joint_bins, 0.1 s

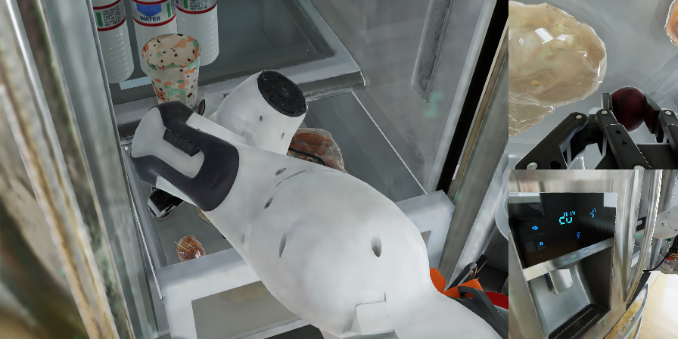R joints -8 38 9 -87 33 143 -57, 793 62 43, 35 40 -85, -55 82 16, 34. Camera 136 107 801, 66 -19 -72, -27 -96 0

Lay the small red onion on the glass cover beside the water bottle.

128 118 126 119 129 130 135 1
